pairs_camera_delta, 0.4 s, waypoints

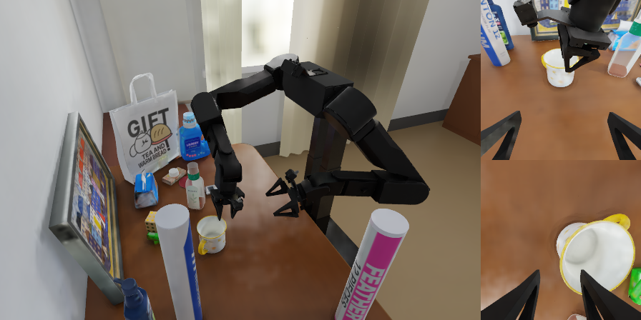R -49 191 990, -8 94 33, -92 6 -39, 44. L 110 147 985, -92 39 5, -19 -57 80, 93. Base. Camera 826, 0 -83 -56

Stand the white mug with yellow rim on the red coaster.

R: position x=-5 y=+14 z=-2 rotation rx=-0.7 ry=-0.1 rz=+0.5 grip=+1 | L: position x=+0 y=+0 z=+0 grip=+1 | base forward=+0 left=+0 turn_left=+0.0
